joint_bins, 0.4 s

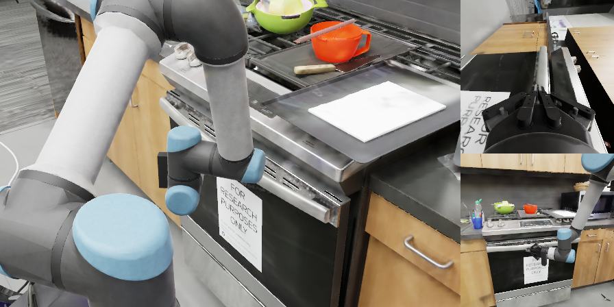R joints -173 -32 103 -66 75 89, 685 281 -94, 92 37 -9, 9 3 100, 2. Camera -404 -338 649, 77 36 -52, 43 -90 0

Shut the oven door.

127 128 126 130 127 128 0
